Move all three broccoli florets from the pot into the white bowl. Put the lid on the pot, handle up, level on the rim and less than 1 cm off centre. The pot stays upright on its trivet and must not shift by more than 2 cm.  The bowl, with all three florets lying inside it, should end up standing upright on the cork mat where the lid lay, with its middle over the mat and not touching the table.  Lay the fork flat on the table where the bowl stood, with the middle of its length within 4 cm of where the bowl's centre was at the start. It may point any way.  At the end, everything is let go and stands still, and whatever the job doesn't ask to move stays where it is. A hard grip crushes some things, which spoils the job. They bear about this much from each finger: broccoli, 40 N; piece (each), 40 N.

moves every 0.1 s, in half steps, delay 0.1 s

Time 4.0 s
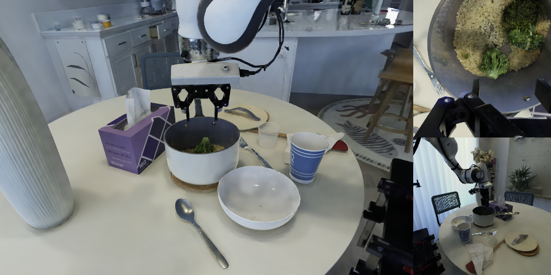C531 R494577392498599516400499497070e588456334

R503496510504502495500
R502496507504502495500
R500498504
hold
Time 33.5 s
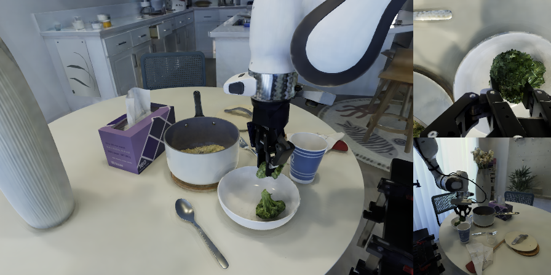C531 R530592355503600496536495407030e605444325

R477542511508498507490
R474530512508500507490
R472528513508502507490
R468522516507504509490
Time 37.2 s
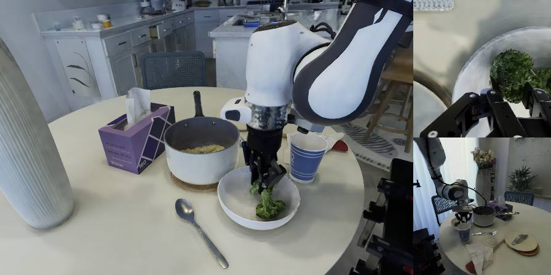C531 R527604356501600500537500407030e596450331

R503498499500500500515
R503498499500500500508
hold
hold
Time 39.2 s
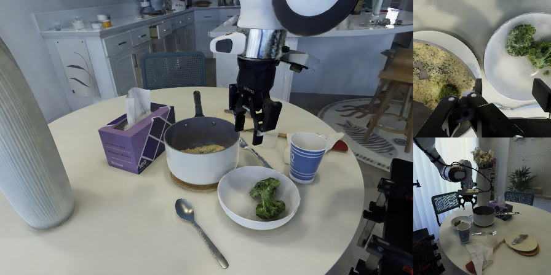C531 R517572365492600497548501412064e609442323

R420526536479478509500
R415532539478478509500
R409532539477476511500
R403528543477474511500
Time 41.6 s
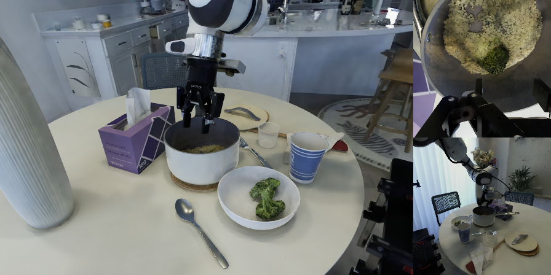C531 R489579382485595472573491432064e590461348

R496502499
hold
R501496498
R503496499
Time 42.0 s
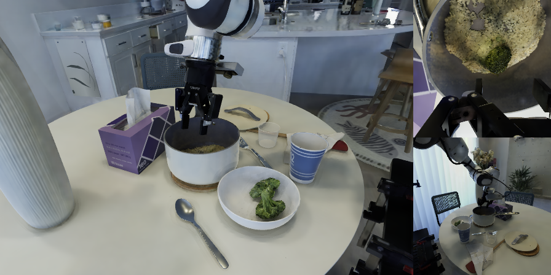C531 R488580382485594471573491433064e590462349

R504498500
R504498500
R504498500
R504498500
R504498500
R504498500
R504498500
R504498500
R504498500
R504498500
R504500500
R504500500
R504500500
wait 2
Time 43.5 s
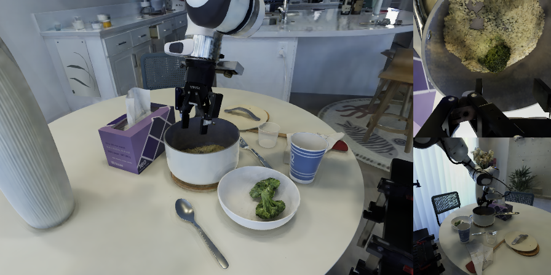C531 R488579382485594471573491433064e590462348

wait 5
R496520494500504500500
R492538488
R486564480500506500500
R476586474500508500500
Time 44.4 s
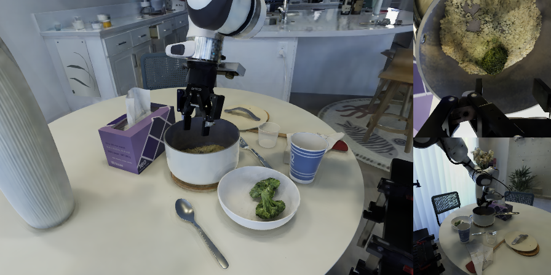C531 R489582381486595471573490432064e589463348

R470596472500508500500
R471582481500508500500
R471572487
R473562492
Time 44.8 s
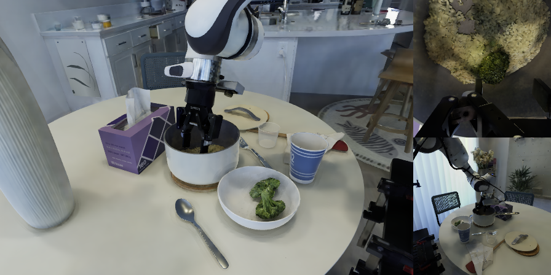C531 R488593376486594470571488430064e586466349

R474554497
R474548497
R475544499
R475538499
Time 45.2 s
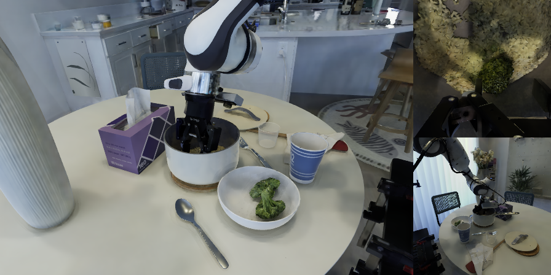C531 R487599375486594470570488430064e584469350

R474534501
R474532501
R474532501
R474534501
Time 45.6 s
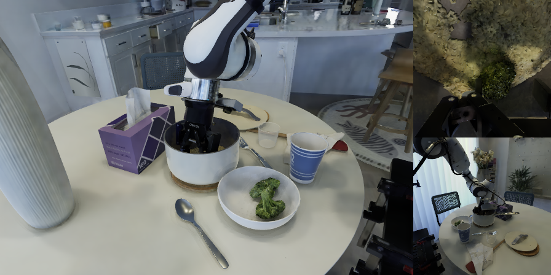C531 R487602374486594470570488430064e583471351

R475528504
R474524505
R476518508
R476516508
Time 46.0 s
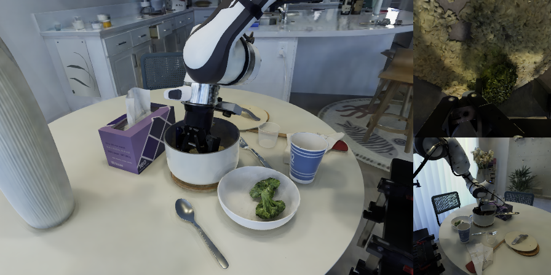C531 R486604373486594470570488430064e582472351

R478514507
R478514507
R481514506
R486512503
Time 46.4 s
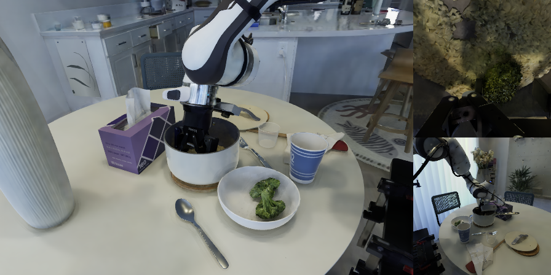C531 R485604374485594471570489429064e581473351

R492508504
R497502503
hold
hold
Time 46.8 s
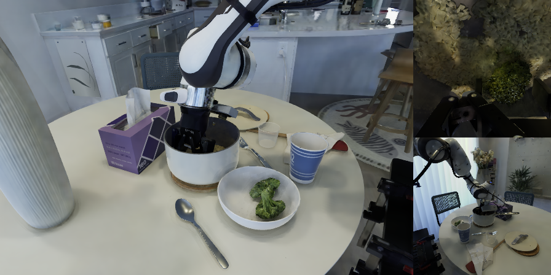C531 R483605374484594471570490429064e580474352

R505502498
R505502498
R505502498
R505502498
R505502498
R505502498
R505500498500498500460
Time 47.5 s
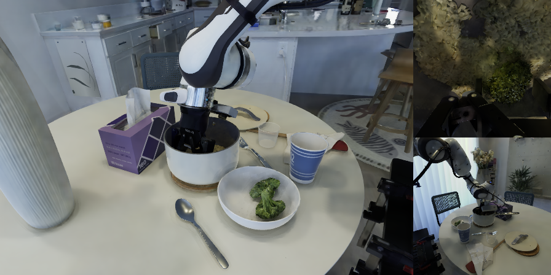C531 R483605374485595471570490429064e580474352

R505500498500500500460
R506502496500498500460
R508504490498498499460
R509506488497498497460
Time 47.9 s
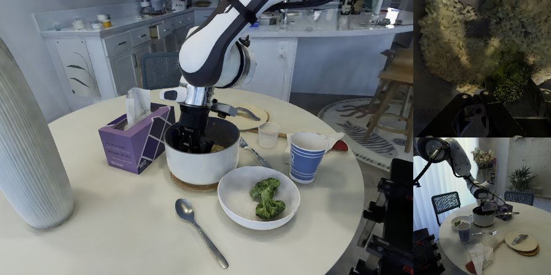C531 R483605375484595472570491429043e580474352

R508504490496498499460
R507504492498498499460
R507502494
R505502493
R505502493
R505502493
R505502493
R505502493
R505502493
R505502493
R505502493
R505502493
R505502493
R505502493
R506494496
R507488498
R511468504
R514448509
R523408519
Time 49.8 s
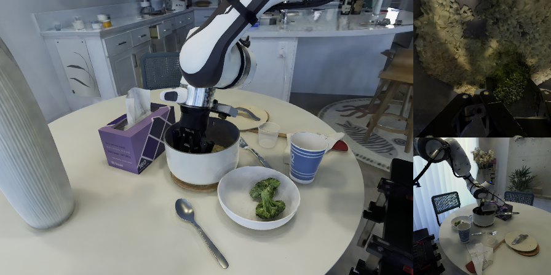C531 R483605375484595472570491429041e581473351

R530372528498500499460
R541350515501510498465
R551342500504522500473
R558364475505534498480
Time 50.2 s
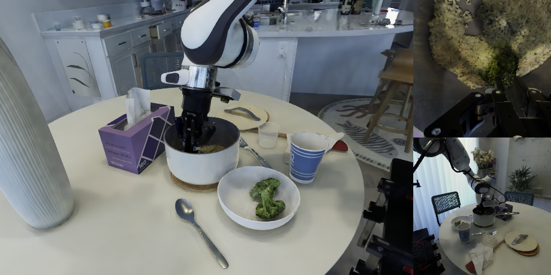C531 R486590378485595473568490427012e586466348

R562390455506540496489
R500500500500500500500
R500500500500500500500
R487514512
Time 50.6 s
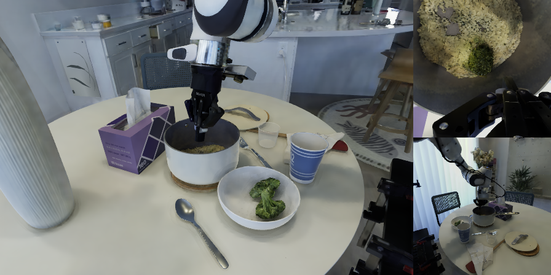C531 R492582374486596476561489421000e591457342

R487504517
R484488520
R480480520502498505500
R480478518502498505500
